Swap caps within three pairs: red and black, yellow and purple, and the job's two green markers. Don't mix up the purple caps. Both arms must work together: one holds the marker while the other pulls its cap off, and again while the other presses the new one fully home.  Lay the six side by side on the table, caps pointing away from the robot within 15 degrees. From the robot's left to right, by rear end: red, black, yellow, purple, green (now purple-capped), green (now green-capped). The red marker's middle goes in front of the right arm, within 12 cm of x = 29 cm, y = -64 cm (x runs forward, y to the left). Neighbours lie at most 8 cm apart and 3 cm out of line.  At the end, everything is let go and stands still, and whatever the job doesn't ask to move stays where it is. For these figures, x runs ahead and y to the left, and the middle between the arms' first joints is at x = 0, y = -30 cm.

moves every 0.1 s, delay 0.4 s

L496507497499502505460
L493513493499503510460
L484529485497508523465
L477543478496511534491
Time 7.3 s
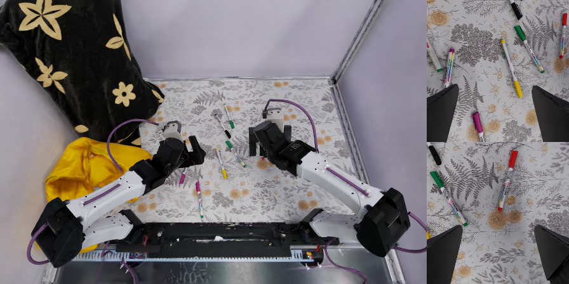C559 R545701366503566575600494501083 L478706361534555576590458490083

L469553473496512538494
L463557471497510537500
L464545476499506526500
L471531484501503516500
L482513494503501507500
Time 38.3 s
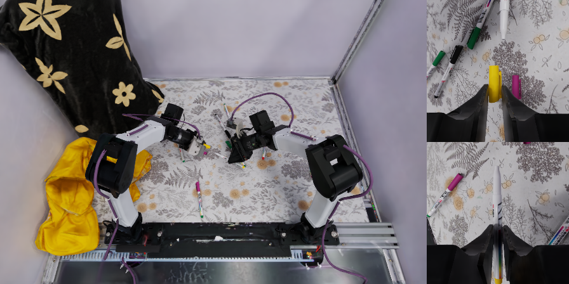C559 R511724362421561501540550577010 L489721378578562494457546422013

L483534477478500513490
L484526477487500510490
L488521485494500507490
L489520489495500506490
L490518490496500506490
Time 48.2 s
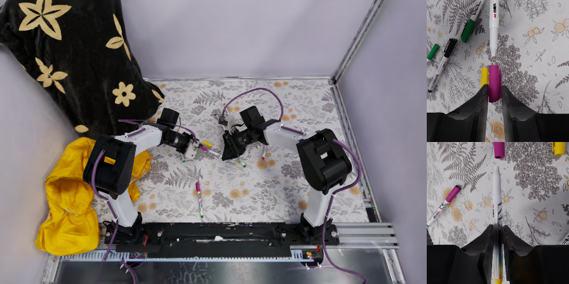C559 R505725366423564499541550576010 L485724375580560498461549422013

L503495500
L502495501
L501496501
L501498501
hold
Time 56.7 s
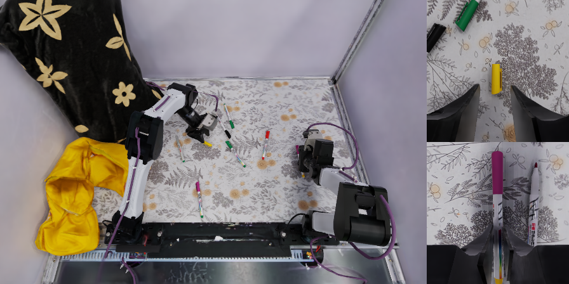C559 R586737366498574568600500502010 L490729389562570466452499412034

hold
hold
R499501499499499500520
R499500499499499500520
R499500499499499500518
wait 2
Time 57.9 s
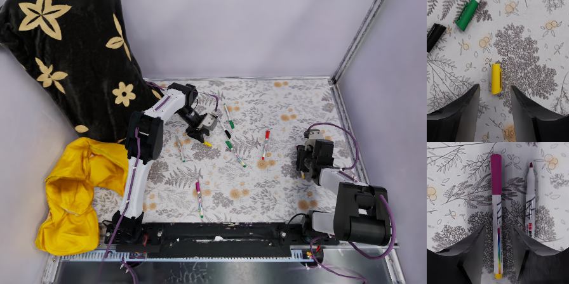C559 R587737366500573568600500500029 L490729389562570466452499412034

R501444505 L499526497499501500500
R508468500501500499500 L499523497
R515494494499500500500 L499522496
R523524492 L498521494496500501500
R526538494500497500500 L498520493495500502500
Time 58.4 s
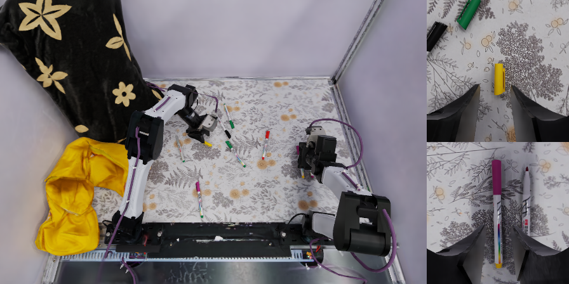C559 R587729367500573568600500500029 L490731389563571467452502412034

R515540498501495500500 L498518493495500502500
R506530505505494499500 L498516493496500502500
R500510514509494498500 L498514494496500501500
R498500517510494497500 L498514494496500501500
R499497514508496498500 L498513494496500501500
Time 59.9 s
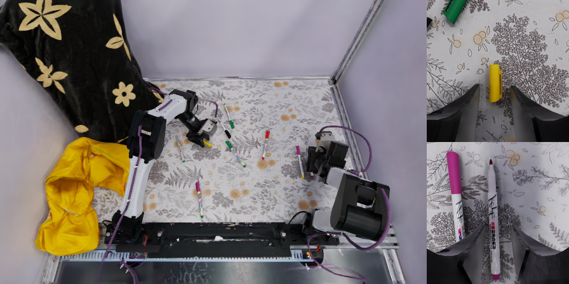C559 R597738365502573569600500497029 L490738388562570465452499412034

R497499502501497500500 L501498501
R497500501 L501498501
L501498501
hold
hold
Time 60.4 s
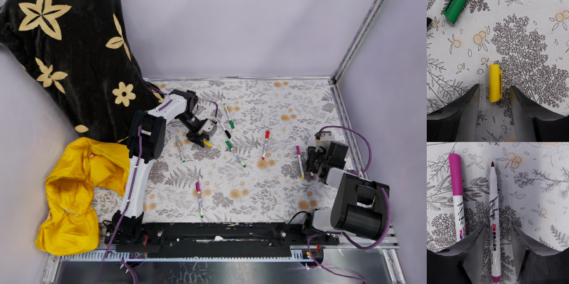C559 R597738366501572570600500498029 L490738388562570465452499412034

hold
hold
R501500500500501500472 L500498501500500500466
R501500500500501500472 L500498501500500500466
R501500500500501500483 L500499501500500500479
R501500500500501500492 L500499500500500500487
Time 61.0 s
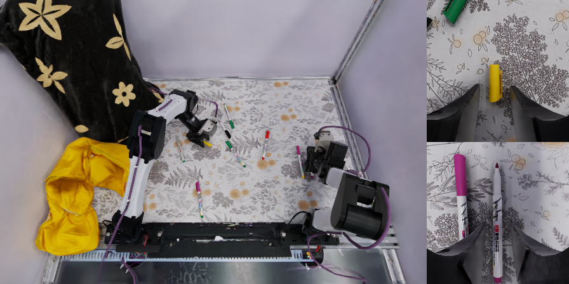C559 R596738366500571570600500500029 L490738388562570465452499412034

R500500500500501500492 L500499500500500500487
R501500500500501500492 L500499500500500500487
R501481500
R501462500
R501444500
R502432502
R489457497497497502492
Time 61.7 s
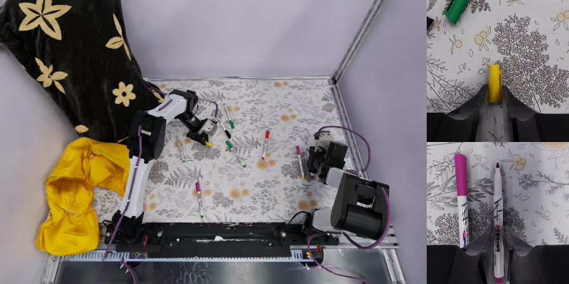C559 R596738366500571570600500500010 L490738389562570465452500412013

R476485489492494505492
R451507486488486509492
R433509488487480511492
R420504493489475514492
R415500497490473515492
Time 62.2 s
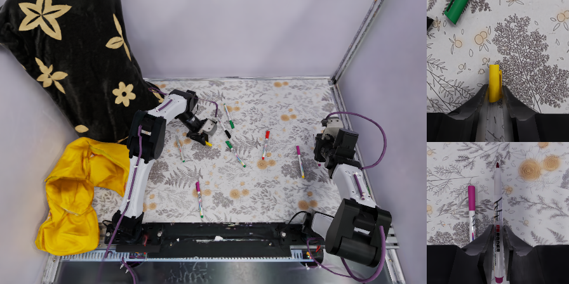C559 R596718370501567575600497502010 L490738389562570465452500412013

R414497498491473516492 L500483500
R413496499491472517492 L500468500
R412495499490472517492 L500453499
R412493500491472518492 L499445497
R411491501492472518492 L494457491503499498490
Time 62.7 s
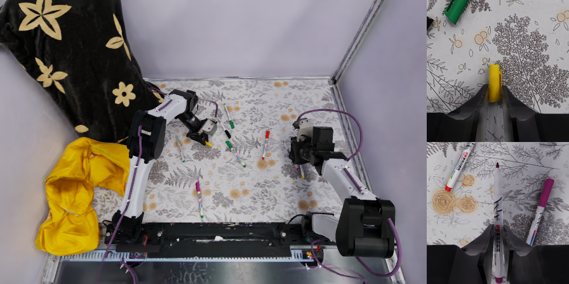C559 R569723367472575560594510532010 L490738389562570465452500412013

R410490502492472519492 L489471487508498496490
R412489503493472518492 L479487479518496491490
R414488502493473518492 L475496482529494486490
R431487501494478516492 L477499487538494481490
R446487499495483513492 L485495498545495477490
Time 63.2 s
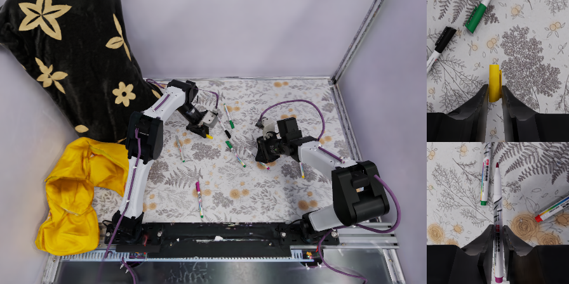C559 R536726366441574532572531562010 L490725389563570467452503412013

R469487499497490510492 L505492507537500481490
R484487499498494507492 L519492511526503486490
R492488499499497505492 L522491517516504491490
R495489500499498504492 L516497509508503494490
R495490501499499503492 L508502501503501496490
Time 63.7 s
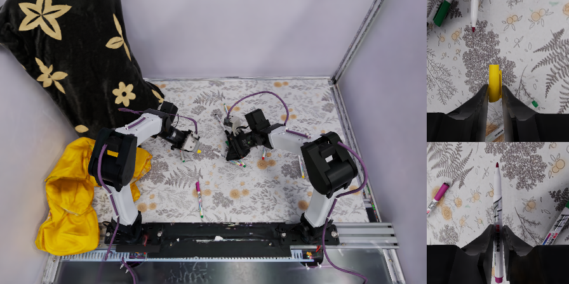C559 R508727367425565506546546576010 L478725373573568490459531414013

R495490501499499503492 L504504499
R496491501 L503505497
R498495499 L503505497
R500499498 L502504497
R502501497 L502503498
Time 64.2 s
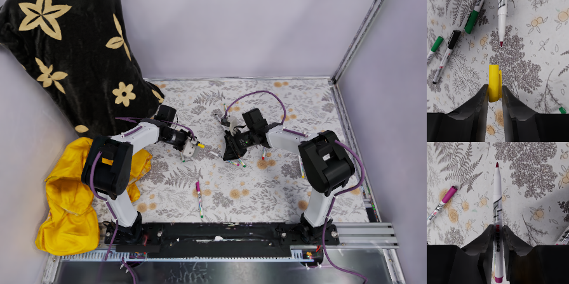C559 R506725366422563503542548577010 L482722377578562500460550423013

R502501498 L501502499
R502501499
hold
hold
L500502499
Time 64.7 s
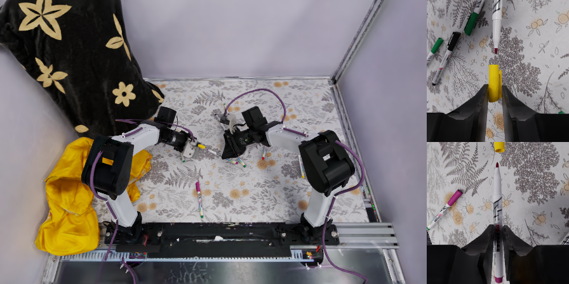C559 R505724367421561502540549577010 L483723377579561500461551423013

hold
L500502499
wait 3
L502502497499503500490
L505502495498506499490
L504501496498506499490
L504499498499505499490
L503494502501503499490
L503491504502502498490
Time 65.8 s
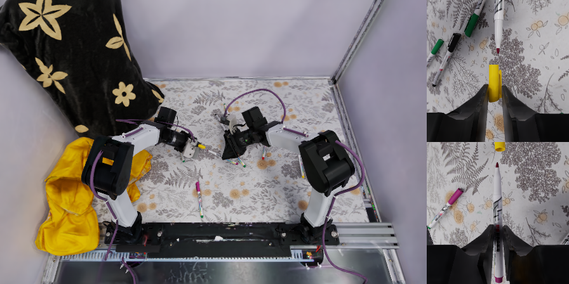C559 R505724366421562502541550577010 L483723376580560500461551423013

L503491505502502499490
L503491505502502499490
L502492505
L501496502
hold
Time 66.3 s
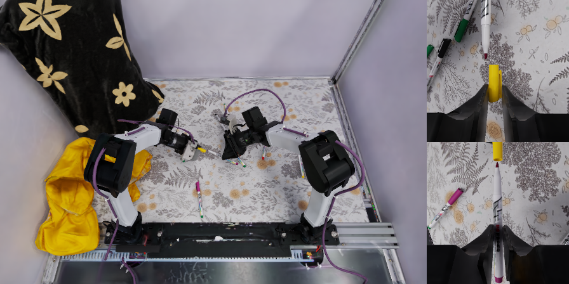C559 R505724366421562502541550577010 L484725374580560495459548422013

hold
hold
hold
hold
hold
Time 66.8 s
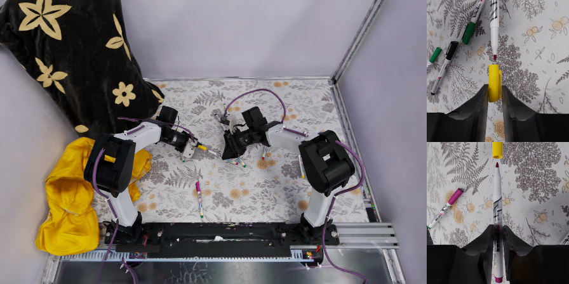C559 R505724366421562502541550577010 L485723375580560495458550424013

hold
L507500496501502500490
L515500490501505500490
L514500490501505500490
L510500494501503500490
L503500499
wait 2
L504500498499497498490
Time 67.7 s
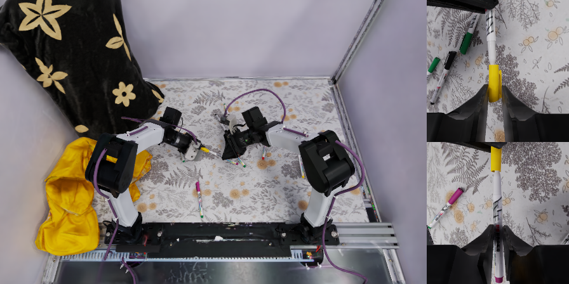C559 R505724366421562502541550576010 L488723373580560491455550426013

L508501497498493496490
L510501495498493496490
L511500493499495497490
R498498500 L511497493500497498490
R498498500 L510497493
R494493503503498504492 L509496490500499498490
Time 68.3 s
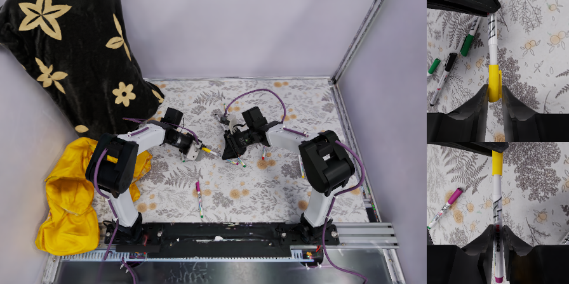C559 R506724366422562502542550576010 L489724373581558493457550424013

R489490506505497505492 L511494486499502498490
R484484511508497507492 L514492482498504496490
R479479515511496509492 L518491478498506494490
R473471521516495512492 L522488472496509492490
R467464527520495514492 L527485466495511490490
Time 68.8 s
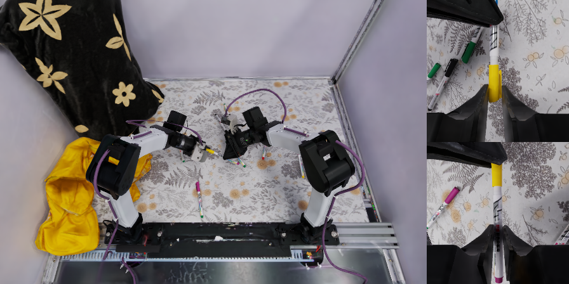C559 R506725367422563503543549576010 L493724372582557494460549423013

R464459529522494516492 L529484463495513489490
R460454532524494517492 L531482459494514488490
R461455532524494517492 L528483461494514488490
R462455531523494517492 L528483461494514488490
R473469521516495512492 L518488474496509492490
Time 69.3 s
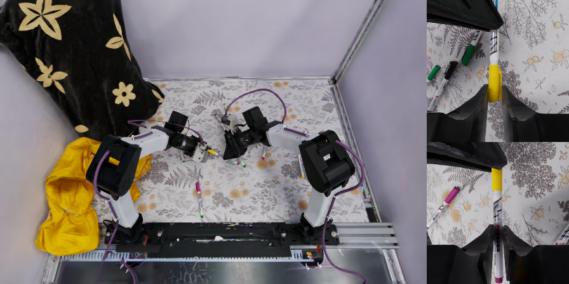C559 R506724367422563503543549576010 L494724371582557494460549423013

R484483511509497507492 L507493486499504496490
R491491505504498504492 L500495493500501498490
R498498498500498502492 L494498499501499500490
R497498498 L495498498
R497498498 L496498498
R497497498 L496498497
R497498498 L497497497
R497497498 L496498497
R497497498 L497498497
R497498498 L497498497
R497498499 L497498497
R498498499 L498499498
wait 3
